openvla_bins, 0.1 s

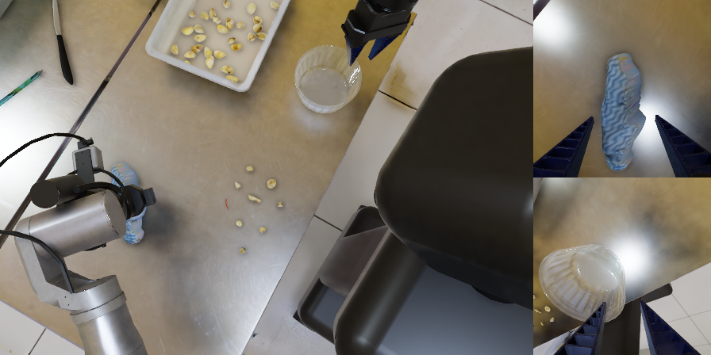R 184 -234 818, -16 35 92, 91 -32 28, 45. L -277 45 821, -9 -13 99, 96 -29 5, 79. Camera 850, 0 -19 -98

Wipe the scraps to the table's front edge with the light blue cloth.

128 128 130 128 128 128 110 128 128 130 128 128 128 193
